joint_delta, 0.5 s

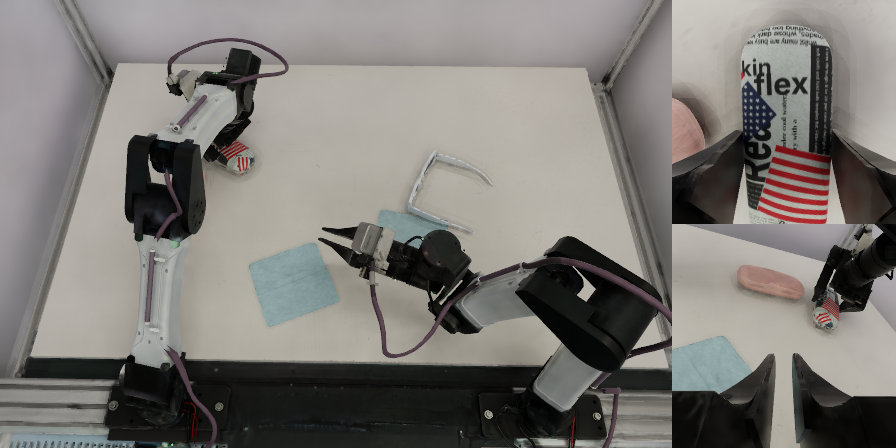R joints 48 96 26 74 -24 -22, 245 49 153, 32 95 8, 85 -32 41, 12. L joints -11 138 116 -48 -36 -58, 525 291 32, 32 54 -78, 85 -52 -1, 61. Camera -176 17 938, 49 2 -87, 3 -100 -1

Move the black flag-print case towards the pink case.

R471534537529495585499 L501500493502499501524
